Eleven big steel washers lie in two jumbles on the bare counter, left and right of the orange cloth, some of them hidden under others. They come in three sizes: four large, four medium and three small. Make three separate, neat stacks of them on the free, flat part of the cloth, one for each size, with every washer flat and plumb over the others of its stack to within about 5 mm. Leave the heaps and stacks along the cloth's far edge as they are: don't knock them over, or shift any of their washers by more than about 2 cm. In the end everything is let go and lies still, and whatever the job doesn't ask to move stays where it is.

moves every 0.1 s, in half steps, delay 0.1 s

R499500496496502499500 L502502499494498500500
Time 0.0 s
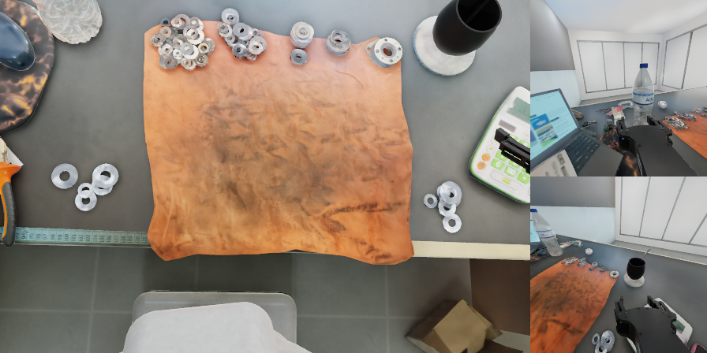C577 R604642300469559574592499540062e614629204 L422637322525524594596502474062e415655213

R498502493490504497500 L505502497487498502500
R497506482481506494500 L516504488475498507500
R495508474473508492500 L522506481464494508500
R494510469471510492500 L529506473461494512500
R494512465471510492500 L530506467461496514500
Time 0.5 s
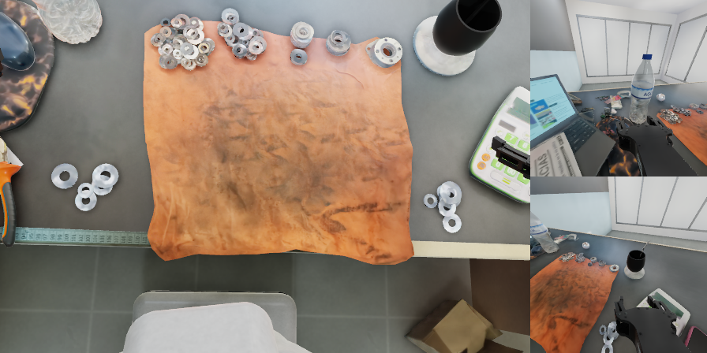C577 R602644295475572565595504532062e617622205 L426640318520548585598494480062e405646223

R492512462470510489500 L533510459460496515500
R491512460470508489500 L536508456461496514500
R491514460472508490500 L539510451461496512500
R491516458471510492500 L540512447461496512500e486382575
R491518458469508491500 L542514441459498511500e497386562
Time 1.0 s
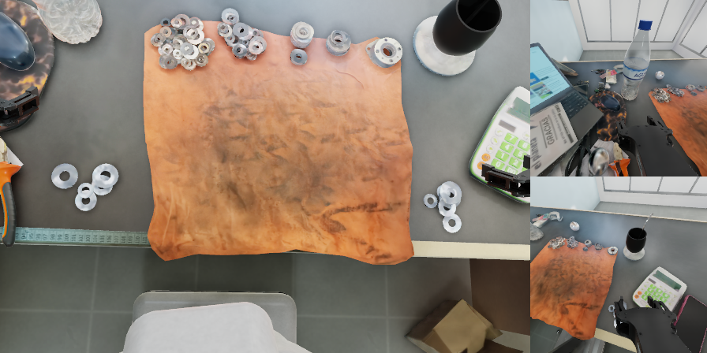C577 R600648285486589544598505520062e621608209 L438647304512579560599494488062e397622245

R491518458469508491500 L536512440462496510500
R489518457471510492500 L544516436462494508500
R490520455471510492500 L550522429460494507500e539430553
R491520454471508492500 L555524426458496507500e538434542
R490520455471508494500 L553520426461496505500
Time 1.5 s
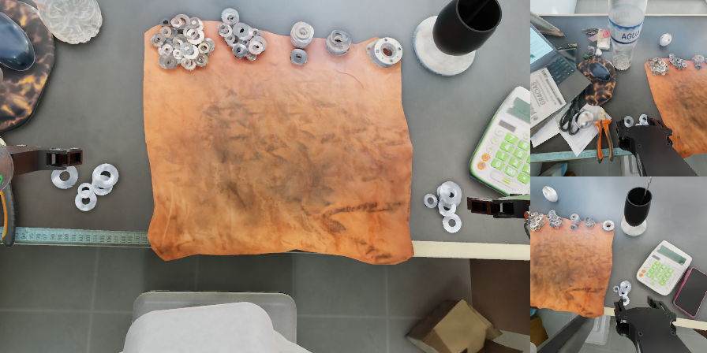C577 R597654273495598519600503508062e622597215 L449654285503597526600498498062e403603259

R491518460473508494500 L552520430465496505500
R491516466477508493500e494460521 L547524432468498503500
R494510477485504496500e495466511 L535518450477500502500e518472511
R498504487492502498500 L525512465483500501500e502464501
R497502495 L509500490496496501500
